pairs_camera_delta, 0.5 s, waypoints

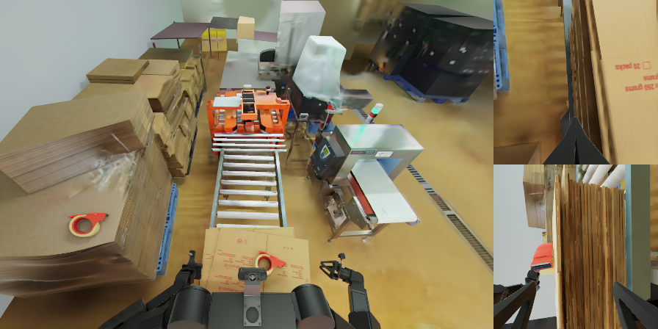R 421 563 1103, -89 -20 42, 19 66 73, 77. L -272 560 1094, 12 14 98, 99 0 -12, 0. Camera 2155, 3 -67 -74

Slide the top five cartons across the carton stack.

R: position x=+1 y=+0 z=+1 rotation rx=+0.1 ry=+0.1 rz=+0.2 grip=+1 | L: position x=+13 y=-7 z=+0 rotation rx=+1.2 ry=+0.1 rz=+0.0
